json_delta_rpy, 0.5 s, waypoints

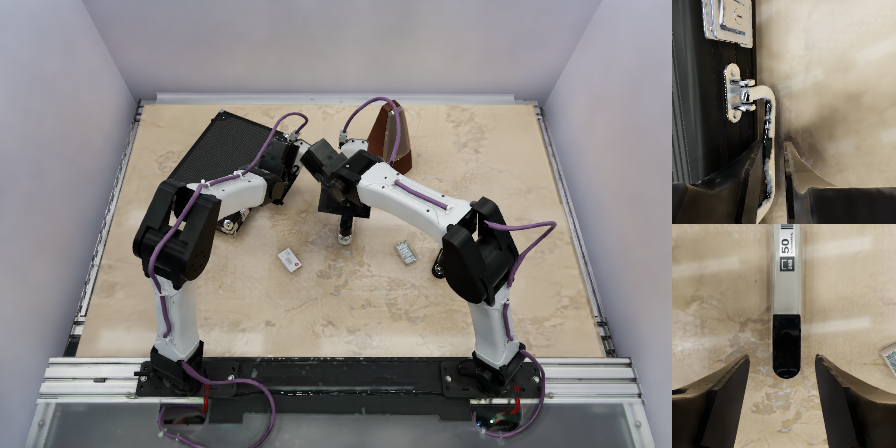R 348 -14 98, 50 -6 -87, -14 -99 -1, 55. L 450 171 21, 63 7 -77, -38 -84 -39, 16. Camera -157 6 955, 48 0 -88, 0 -100 0

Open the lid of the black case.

{"left": {"position": {"x": -13.7, "y": -21.8, "z": 3.6}, "rotation": {"roll": -12.3, "pitch": 6.4, "yaw": -1.4}, "grip": 0.18}}
